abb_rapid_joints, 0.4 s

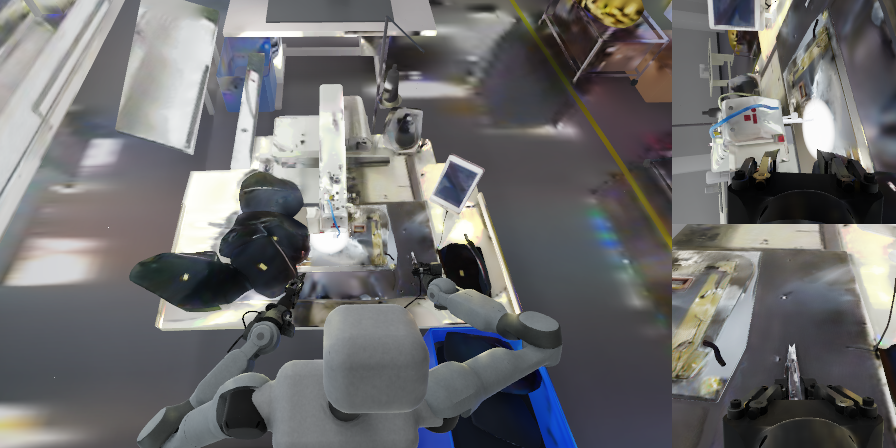R joints 2 24 -75 92 94 -3 22, 578 -339 18, 70 9 -71, 11 -99 -1, 15. L joints 76 -40 -11 -135 58 19 32, 431 124 217, 82 -39 -42, -38 18 -91, 44. Camera -83 27 1441, 52 -2 -86, -2 -100 1
T_ROB_R: MoveAbsJ [2.1,23.8,-75.4,92.4,94.5,-2.6,21.6], vmax, fine, tool0;
T_ROB_R: g_MoveTo 15.5;
T_ROB_L: MoveAbsJ [75.6,-40.4,-10.7,-135.2,58.3,19.0,31.8], vmax, fine, tool0;
T_ROB_L: g_MoveTo 44.1;

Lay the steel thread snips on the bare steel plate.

T_ROB_R: MoveAbsJ [1.4,24.2,-75.6,91.3,93.4,-1.3,20.8], vmax, fine, tool0;
T_ROB_R: g_MoveTo 44.4;
T_ROB_L: g_MoveTo 44.8;
